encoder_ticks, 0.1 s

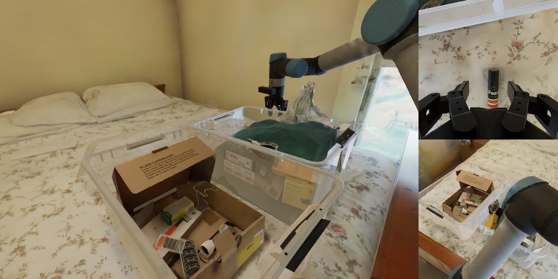R joints -203 -51 72 -112 -95 -101, 720 -184 120, -3 -9 -100, 98 -21 -1, 56. Camera 190 766 453, 68 -61 -41, -67 -74 -2
-262,1470,2872,771,964,901,56

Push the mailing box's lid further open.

-214,1376,2863,876,963,948,56
